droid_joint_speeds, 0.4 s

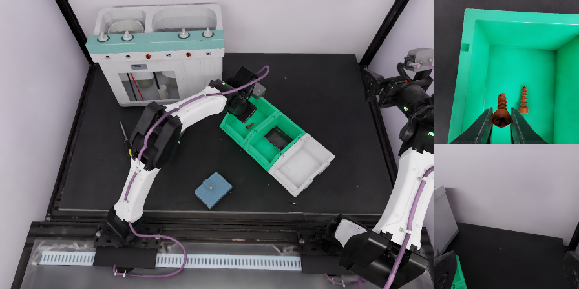R joints -28 61 68 -22 -42 -9, 335 -353 404, 95 26 -19, 26 -96 -1, 86. L joints -39 128 105 -37 -1 4, 427 -44 88, 39 -30 -87, -67 -74 -5, 13. Camera -176 22 955, 47 3 -88, 4 -100 -1

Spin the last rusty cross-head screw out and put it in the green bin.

[0.00, 0.00, 0.00, 0.00, 0.00, 0.00, 0.01, 0.00, 0.09, 0.05, 0.00, -0.01, -0.01, 1.00]
